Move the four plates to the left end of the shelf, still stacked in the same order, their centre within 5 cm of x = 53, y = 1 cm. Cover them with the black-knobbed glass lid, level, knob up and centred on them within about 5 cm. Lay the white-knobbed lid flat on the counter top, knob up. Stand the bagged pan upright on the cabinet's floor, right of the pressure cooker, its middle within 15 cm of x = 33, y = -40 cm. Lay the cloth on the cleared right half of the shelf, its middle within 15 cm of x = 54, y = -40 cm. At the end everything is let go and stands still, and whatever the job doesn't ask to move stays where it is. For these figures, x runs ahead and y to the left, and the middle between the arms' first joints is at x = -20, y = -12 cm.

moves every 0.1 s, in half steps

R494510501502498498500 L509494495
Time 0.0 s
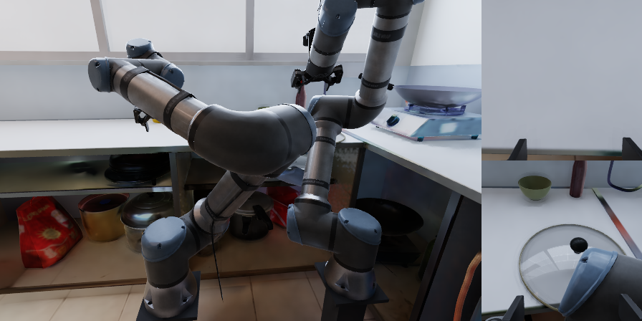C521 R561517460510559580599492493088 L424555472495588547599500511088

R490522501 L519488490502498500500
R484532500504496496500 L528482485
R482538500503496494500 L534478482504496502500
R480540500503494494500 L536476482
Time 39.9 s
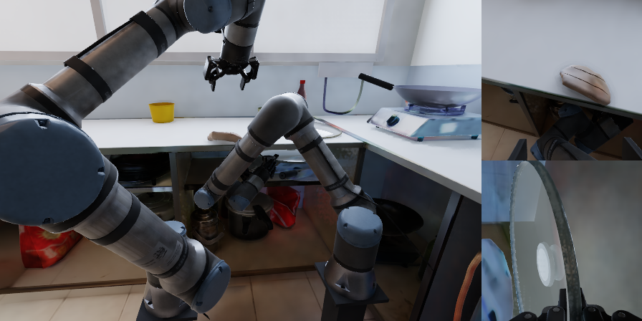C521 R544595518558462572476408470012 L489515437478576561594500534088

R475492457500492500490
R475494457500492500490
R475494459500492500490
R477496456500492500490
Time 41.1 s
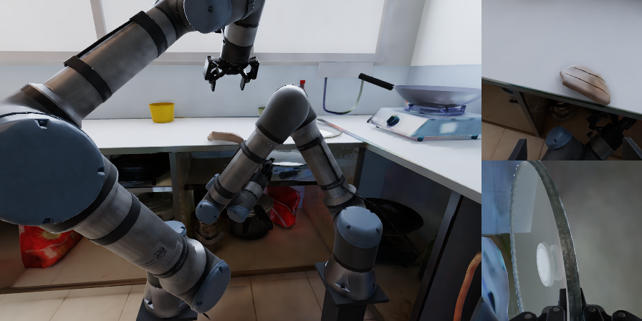C521 R536594502550462578479408468012 L489515437478576561594500534088

R491502455500488500490
R493502455500486500490
R493502453500486500490
R495502452500486500490
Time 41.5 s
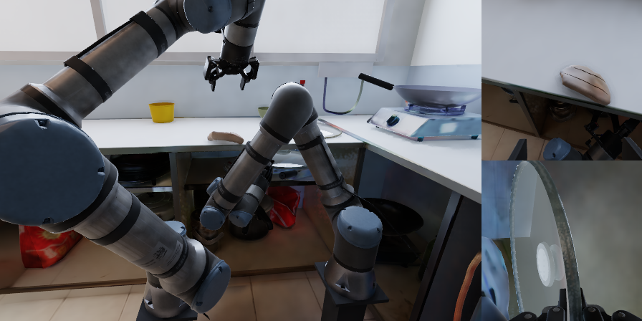C521 R535594496545462581481408467012 L489515437478576561594500534088

R494502450500484500490
R494504450500484500490
R495504452500486500490
R495504452500486500490
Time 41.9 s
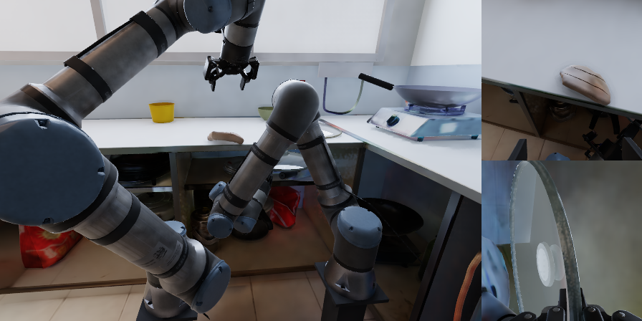C521 R534595490540462583483408466012 L489515437478576561594500534088

R493504455502486500490
R493502453502484500490
R493502453502484500490
R495502452502484500490
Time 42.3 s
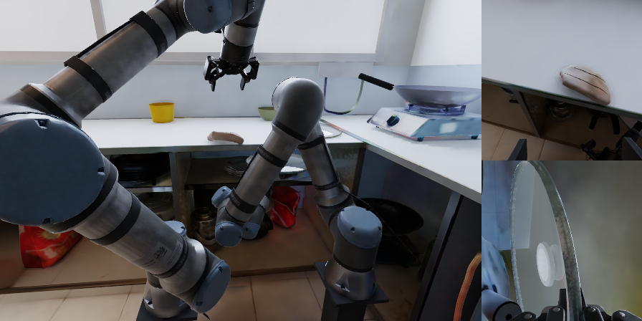C521 R533595484535461585485408464012 L489515437478576561594500534088

R494504450500484500490
R494504450500484500490
R495504454500486500490
R493504455502486500490
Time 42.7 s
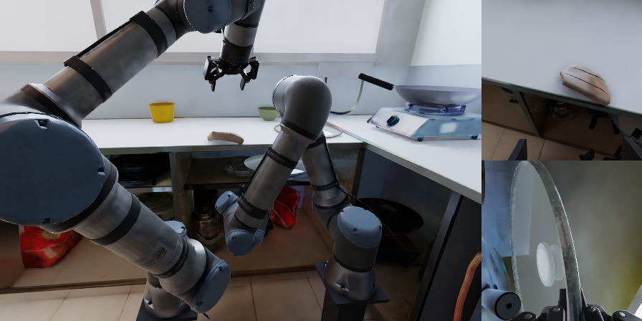C521 R533596478530461587488408463012 L489515437478576561594500534088

R493502455502486500490
R493502453502484500490
R493502453502484498490
R492502451502484498490
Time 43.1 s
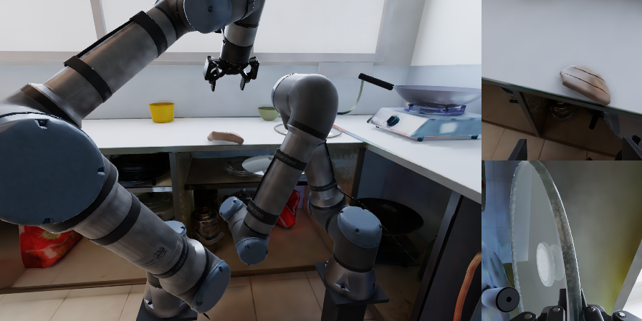C521 R532596473524460589490408462012 L489515437478576561594500534088

R490502451504484498490
R490502451504484500490
R491502457504486500490
R491502457504486500490
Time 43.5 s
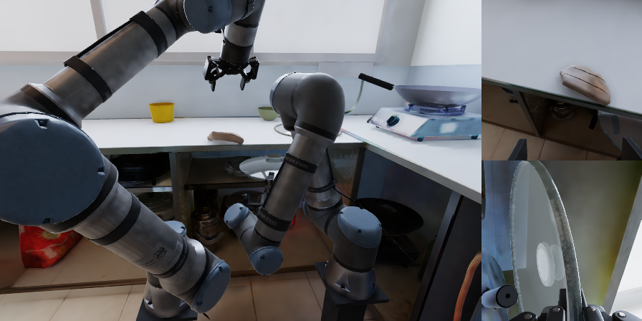C521 R531596467519459589492409460012 L489515437478576561594500534088

R491502457504484500490
R491502455504484500490
R491500455504484500490
R489500453504484500490
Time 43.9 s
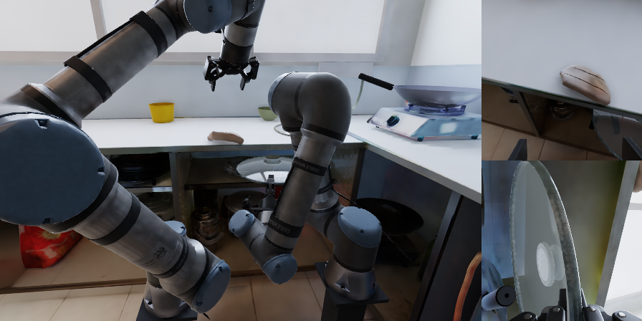C521 R530597461513458590494409458012 L489515437478576561594500534088

R489500453506484499490
R488500451506484499490
R491500459506486499490
R489500459504486498490
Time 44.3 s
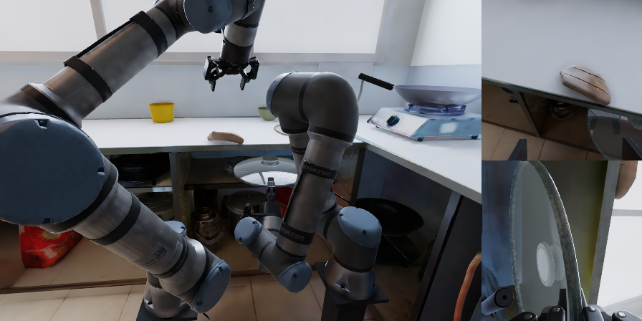C521 R528597456508456589497410456012 L489515437478576561594500534088

R489500459504486498490
R487498457504486498490
R487498455504484500490
R487496453504484500490
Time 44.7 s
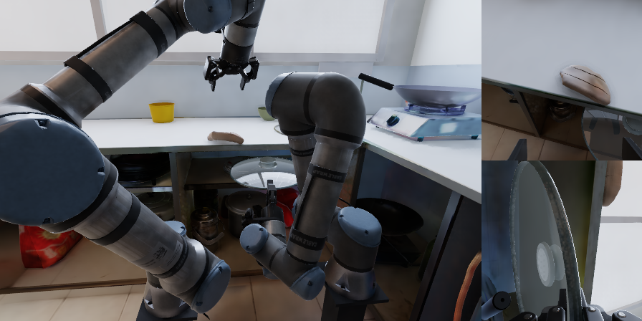C521 R527597451502454589499411454012 L489515437478576561594500534088

R487496453506484499490
R487496453506484499490
R487496461504486500490
R487494461504488500490
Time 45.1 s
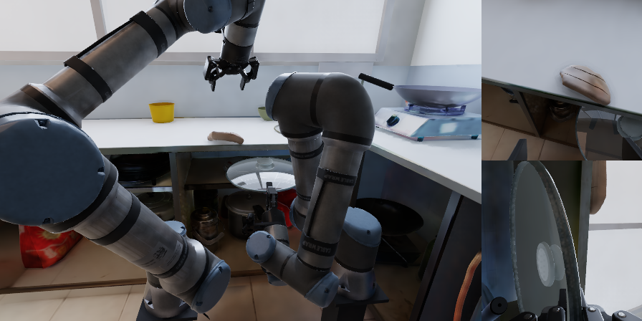C521 R526596446497453588502412453012 L489515437478576561594500534088

R485492461502488500490
R485492457502488500490
R483490456500488500490
R483490456500488500490
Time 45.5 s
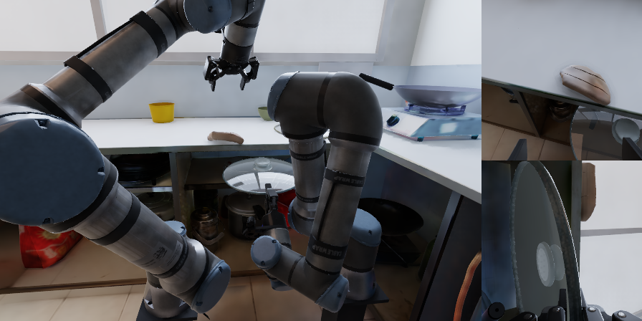C521 R524596440493452588504412452012 L489515437478576561594500534088

R483488454500488500490
R483488454500488500490
R485488457500488498490
R485486459500490498490
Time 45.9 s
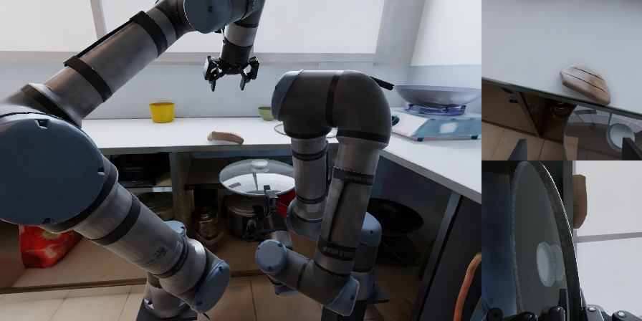C521 R522595435489453587506412453012 L489515437478576561594500534088

R483486460498490498490
R483484458498490498490
R481482458498490498490
R481482456498490498490
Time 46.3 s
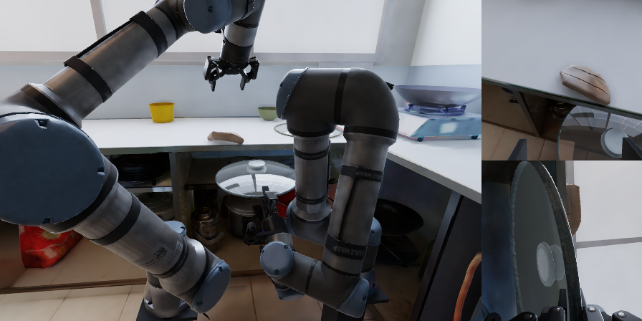C521 R520593430485454587508411454012 L489515437478576561594500534088

R481480456496490498490
R481480456496490498490
R481480456496490498490
R486484465498492500490
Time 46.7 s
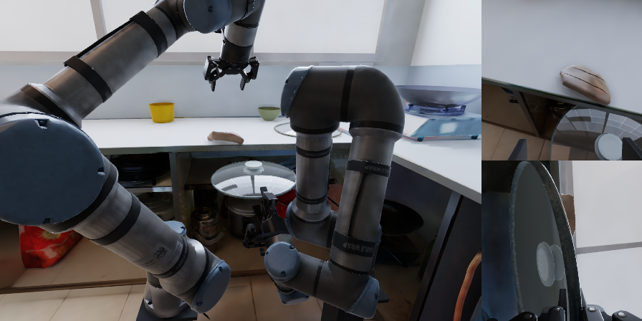C521 R518591425482456588509410456012 L489515437478576561594500534088

R486484465498494498490
R484484466498494498490
R484482462498492498490
R481480460496492498490
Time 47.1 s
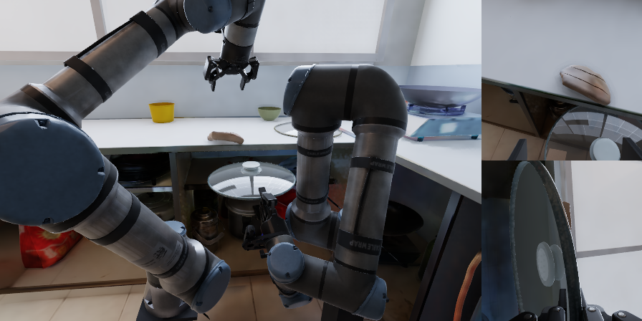C521 R516589421479457588510410458012 L489515437478576561594500534088

R481480458496490498490
R481480458496490498490
R481480458496490498490
R481480456496492498490
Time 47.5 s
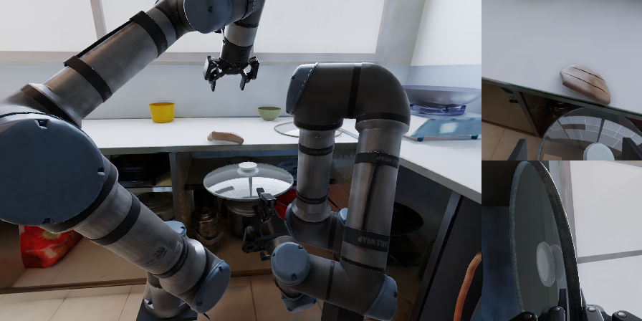C521 R514587416476459588511409460012 L489515437478576561594500534088

R484484466498492498490
R484482466498492498490
R482482464498492498490
R482480462496492498490
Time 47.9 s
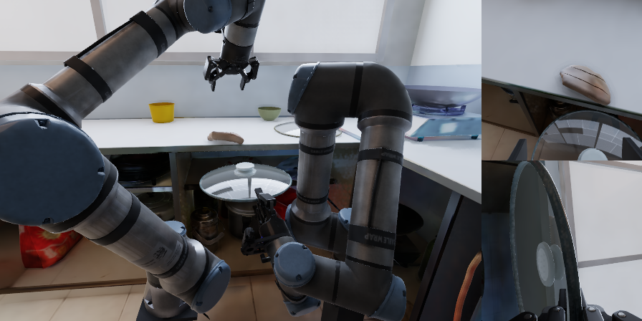C521 R512585412474460588512408462012 L489515437478576561594500534088

R481480460496492498490
R481480458496492498490
R481480458496492498490
R479478456496490498490
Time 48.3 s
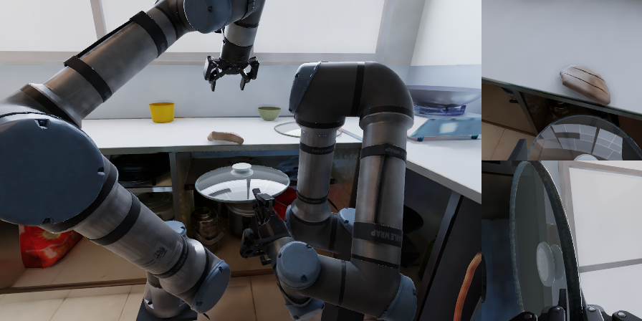C521 R510583407471462588512407464012 L489515437478576561594500534088

R479480458496490496490
R473462443496488496490
R467446427494484497490
R470426429496484496490
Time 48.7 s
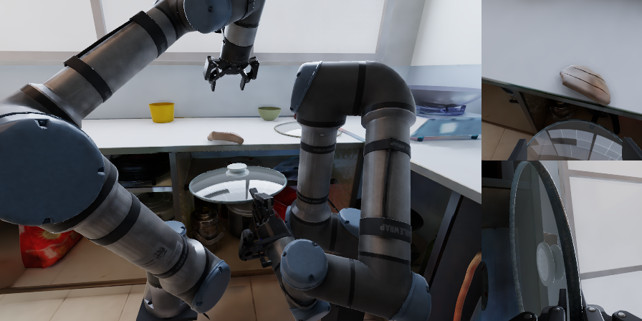C521 R508580400467465587513406467012 L489515437478576561594500534088

R472410435498484498490
R481398454500488500490
R487390471504490502490
R492386483506492501490
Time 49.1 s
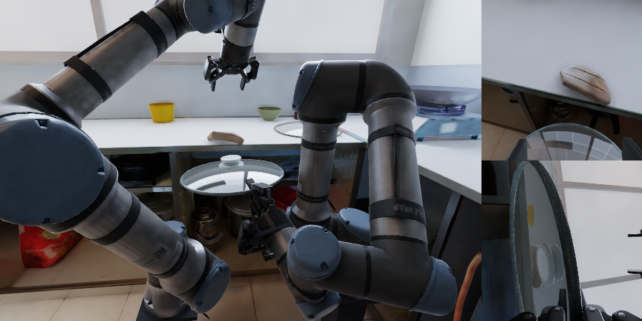C521 R505568394462465586514406468012 L489515437478576561594500534088

R495384491506494501490
R497382492506494503490
R497382494506494503490
R498382498506494503490
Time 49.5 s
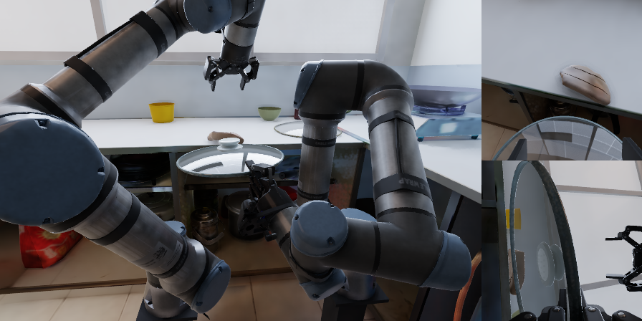C521 R505555393461463584516407466012 L489515437478576561594500534088

R498384500506494503490
R495406511506494501490
R494426521506496501490
R492446531504496502490
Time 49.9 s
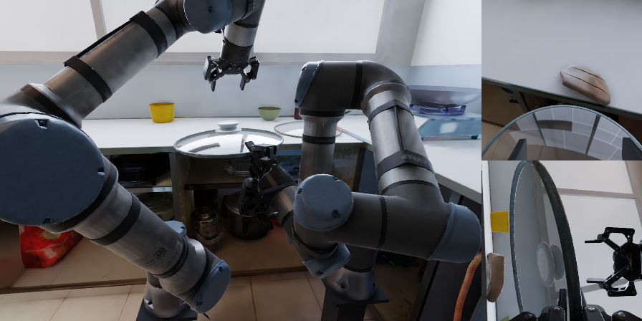C521 R505543394460460582517408464012 L489515437478576561594500534088

R490460537
R492470535
R490480537
R490486539
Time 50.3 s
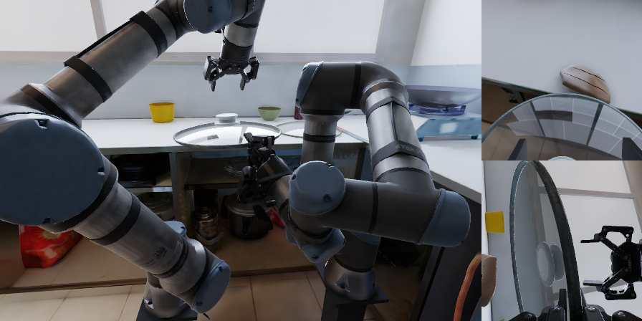C521 R504539398459460582518408464012 L489515437478576561594500534088

R489492544502498500490
R489496546
R489496548
R490498550
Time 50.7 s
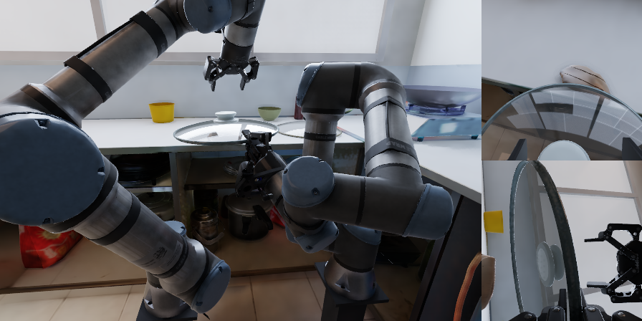C521 R503538404459459582518409464012 L489515437478576561594500534088

R490498550502498500490
R489498546
R489498544
R490500539
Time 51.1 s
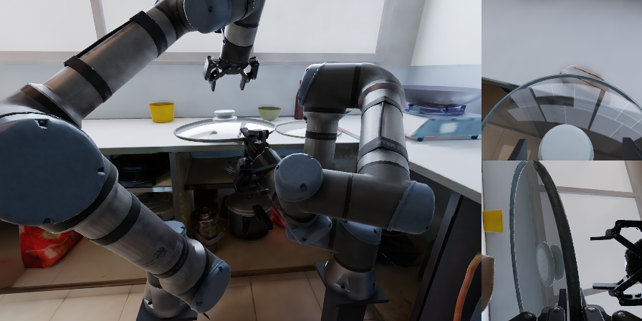C521 R501538409459459582519409464012 L489515437478576561594500534088

R490500537
R492500535502498500490
R493500531
R493500529
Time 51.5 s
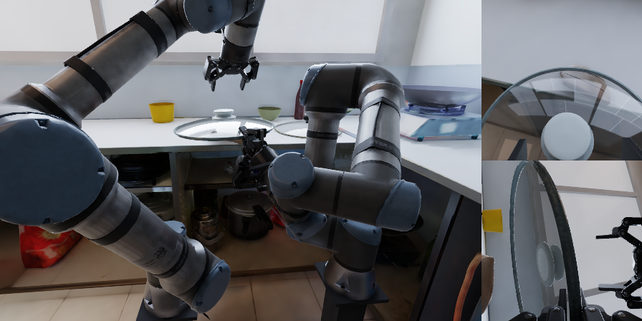C521 R501538414459459581519409463012 L489515437478576561594500534088

R493500527
R495500523
R494500521
R494500519
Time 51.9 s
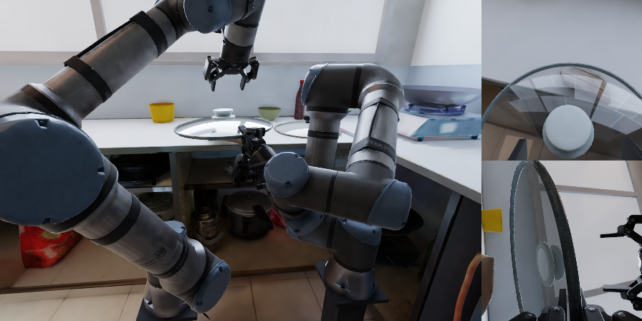C521 R500539416459459581519409463012 L489515437478576561594500534088

R496500517
R496500517
R496500515
R495500513
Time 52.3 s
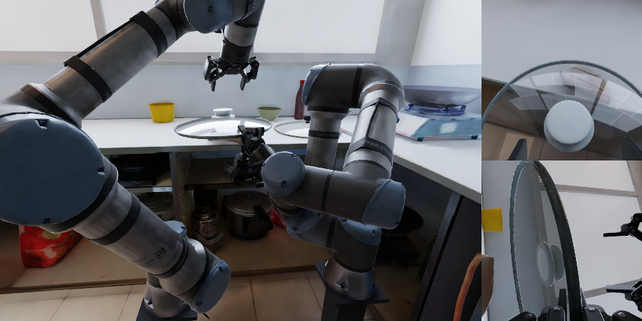C521 R500539418459459581519409463012 L489515437478576561594500534088

R497500510
R497498510
R497498510
R497498508
